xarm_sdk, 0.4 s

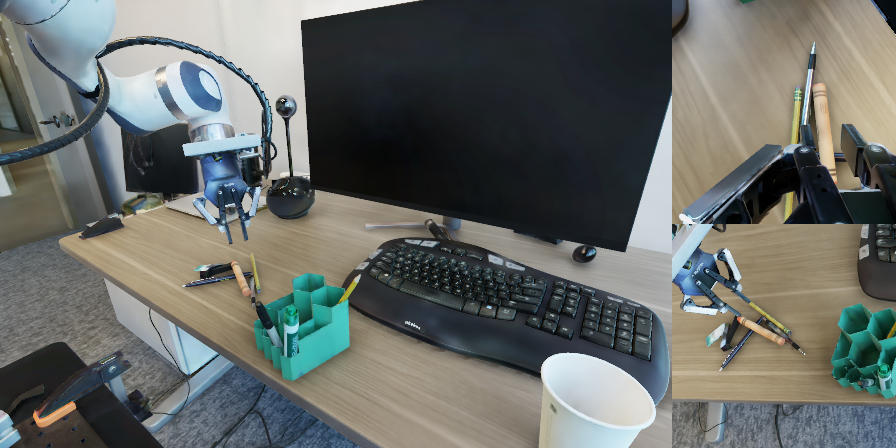R 626 243 99, -19 -44 -88, -89 46 -4, 27. Camera 258 -332 388, 70 60 -38, 64 -77 -4
arm.set_servo_cartesian([626.4, 243.5, 99.5, -177.7, -28.6, -118.3])
arm.set_gripper_position(259)

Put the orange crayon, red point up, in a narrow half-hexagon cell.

arm.set_servo_cartesian([628.5, 267.6, 74.2, -179.8, -19.0, -114.2])
arm.set_gripper_position(250)
